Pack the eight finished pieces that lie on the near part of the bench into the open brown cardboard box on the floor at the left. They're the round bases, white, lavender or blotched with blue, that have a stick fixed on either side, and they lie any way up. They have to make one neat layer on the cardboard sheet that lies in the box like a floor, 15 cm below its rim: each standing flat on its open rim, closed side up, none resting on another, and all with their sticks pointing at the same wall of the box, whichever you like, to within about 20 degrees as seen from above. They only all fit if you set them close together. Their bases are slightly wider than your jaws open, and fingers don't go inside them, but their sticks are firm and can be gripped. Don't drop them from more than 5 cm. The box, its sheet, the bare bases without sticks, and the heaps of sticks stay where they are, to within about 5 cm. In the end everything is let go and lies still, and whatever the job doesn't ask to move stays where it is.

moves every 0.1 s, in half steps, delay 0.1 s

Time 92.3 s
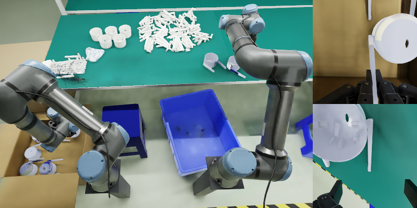C559 R650729483532592476555503584088 L350813384500600500495500600007

hold
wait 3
R502512496500500500460 L500508500
R507524493502500500460 L500516500
R509532491502500500460 L500522502
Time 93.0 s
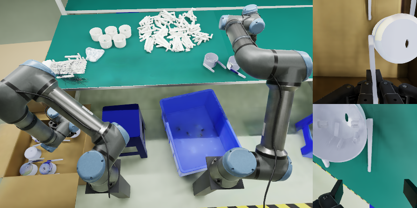C559 R651731482532592476555503583068 L350814384500600500495500600007

R509526493502500500464 L500518502
R507520495500500500480 L500518500
R509524491500500500487 L500518500
R509530491 L500520500
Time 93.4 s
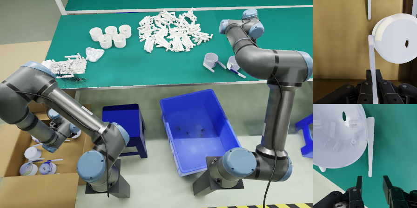C559 R652736481532592477555502583032 L350817385500600500495500600007

R509528491 L498518500
R509526493 L500518500
R509528493 L500518500
R511532491 L500520500
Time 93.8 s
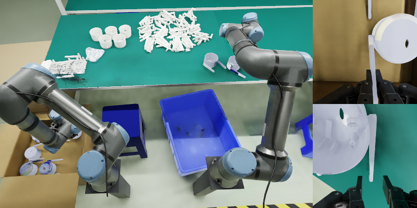C559 R654741479531592477555502583032 L350821385500600500495500600007

R509528493 L500518500
R509526493 L500522500
R509526493 L500524500
R509522495 L500522500
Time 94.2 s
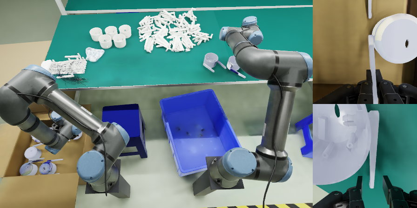C559 R655746478531592477555502583032 L350825385500600500495500600007

R507516495 L500514500
R502506498500498500468 L500506500
R500504498500498500468
R500500500500500500470 L498502500500500500514
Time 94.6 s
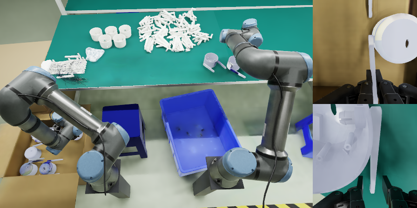C559 R656748478532592477555502584010 L350826385500600500495500600007

R500498500500500500487 L498502500500500500514
R500498500500500500493 L500502500500500500514
R500500500500500500493
R500480500502500500493 L500470498
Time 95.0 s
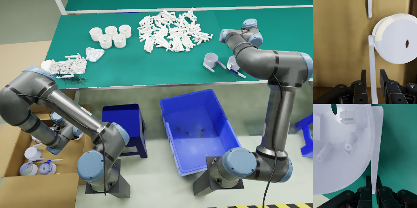C559 R656748478532592477555503584007 L349827385500600500495500600021

R500462500 L500440498
R488436497506498503493 L500402500
R476426495507496507493 L498392502
R453422491517490514493 L498386502
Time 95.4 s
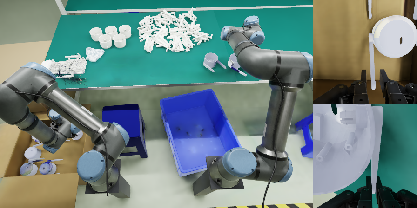C559 R655739477530593479554501584007 L350813384500600500495500600021

R437430491522488520493 L500392502
R421434485527484525493 L506398503500498498500
R415436485529484525493 L510402505
R409438482533482526493 L519406508498494496500
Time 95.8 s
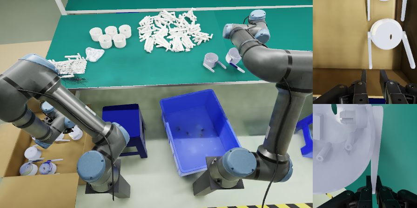C559 R642727475518598496547495588007 L350794385501600500494500600021

R409438484533482526493 L525408513497490494500
R411436484533482526493 L536412516495486489500
R411436484534482524493 L542416521493484489500
R411436482534484524493 L550420524493482489511
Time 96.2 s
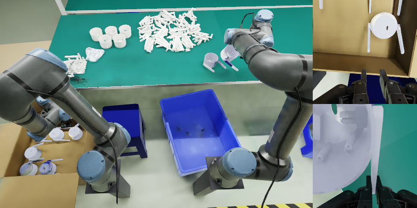C559 R626716472501598518539483590007 L356778387507600497487504599021

R409436482536484522493 L552422526493480489511
R411436482536484522493 L554422526493478487510
R409436482536482522493 L553422528491480487500
R411436482536482522493 L553422528491480489500
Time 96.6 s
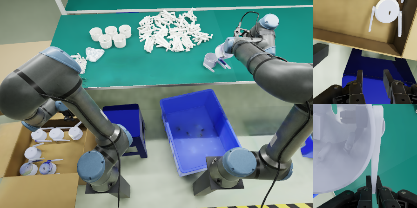C559 R610705469485591539534468588007 L366765392515599494474510596032

R409436482536484520493 L554422526491480489500
R412436480538486520493 L556422526489480489500
R412434480538486520493 L556422526489480489500
R412436480538484520493 L556422526489480489500
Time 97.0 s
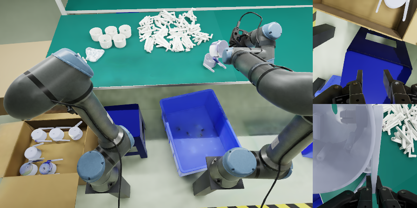C559 R593692465468574559530449581007 L378749397524596489462520590032

R411436482538486518493 L554422526489480489500
R412436480538486518493 L554422526489480489500
R412434480538488518493 L554422526489480489500
R412434480538488518493 L556422526487480491500
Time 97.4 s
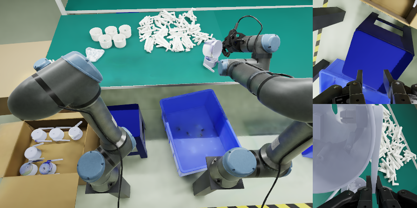C559 R579682462456557570530436571007 L386737401532594486454528584032

R412436480538488516493 L556422526487482491500
R412436478540488516493 L556424526487482491500
R412440480540490516493 L556422524487482489500
R412438480540492518493 L556422526485480490500
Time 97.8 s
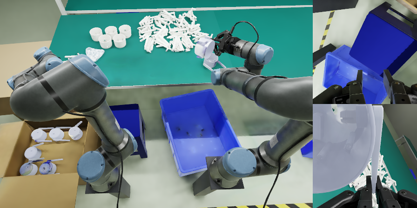C559 R563670458446532578534423555007 L396724405540590482447538576032

R414438481538492516493 L556422526485482490500
R414438479538492516493 L554422526485482490500
R414440479540492516493 L554422526485482490500
R412440478540494516493 L556424526485482492500
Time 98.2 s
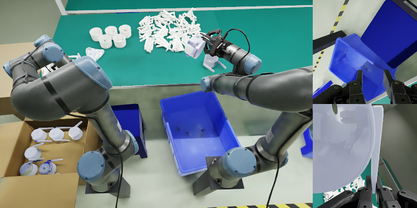C559 R548658455440506580540416536007 L406709410548585479442549565032

R414440481540494516493 L556424524485482492500
R414436481540496516493 L556424524483484490500
R414436481540496516493 L556424524483484490500
R412436478540498516493 L556424526483484490500
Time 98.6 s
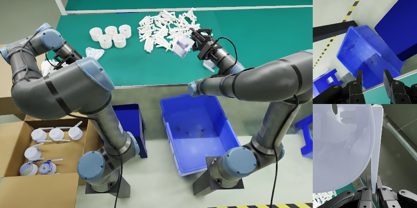C559 R532647451439479576548414515007 L416696415555580476438558553032

R414438479540498516493 L556424526483484492500
R416438479540500518493 L556424526481484492500
R416438479540500518493 L556424524481484492500
R429450482533500516493 L544438519485486492500
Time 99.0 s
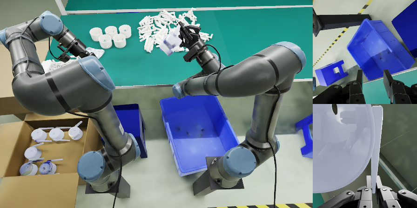C559 R517635447442454567558419494007 L426682419562574473437567539032

R445462486527500511493 L534452516489490495500
R473482493513500505493 L517478508494496497500
R488492499506500501493 L508490505
hold
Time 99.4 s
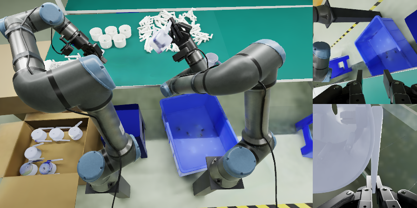C559 R510630445445444561562423484007 L431676421564571472437570533032

hold
hold
hold
L509492509
L537470532496496500500
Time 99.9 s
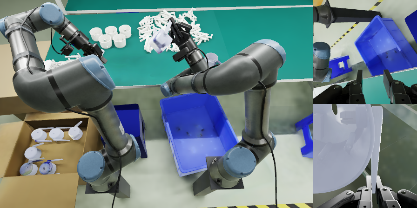C559 R510630445444444561561422485007 L431676422564571472437570533032

L575442565494494499500
L617418589490492497500
L650402597490490495500
L673396589487490495500
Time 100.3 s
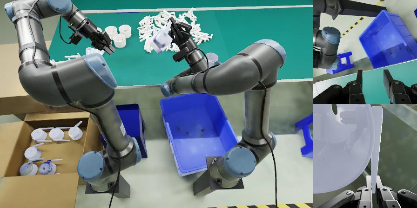C559 R510630445444444561561422485007 L449663436567569472437573527032

L683398572487490495500
L674408551485494494500
L646428530487494495500
L595454514490496497500
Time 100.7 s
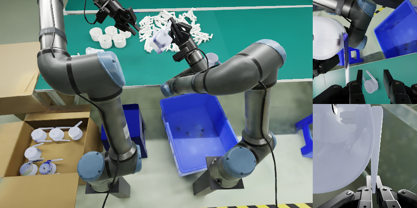C559 R510630445444444561561422485007 L480645446571564469438577517032

L544480505
L512494501
hold
hold
